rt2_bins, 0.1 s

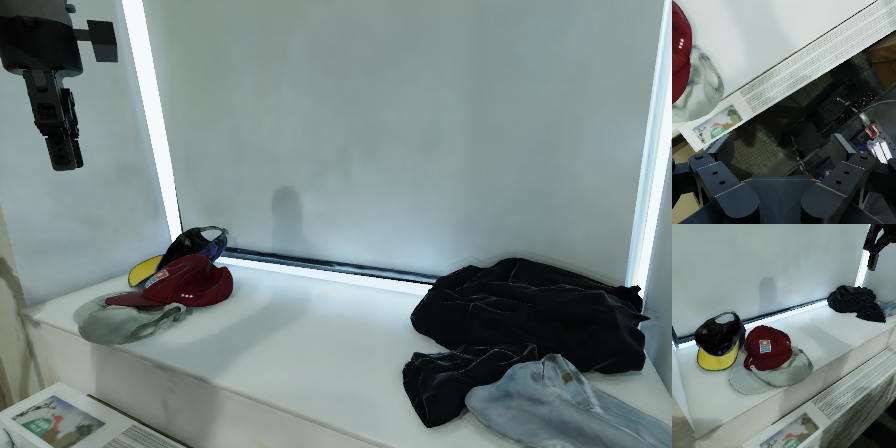R 385 14 337, 3 -2 -100, -68 -73 -1, 85. Camera 49 -434 341, 94 28 -21, 28 -96 -5

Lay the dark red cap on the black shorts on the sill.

0 148 135 124 128 128 124 0
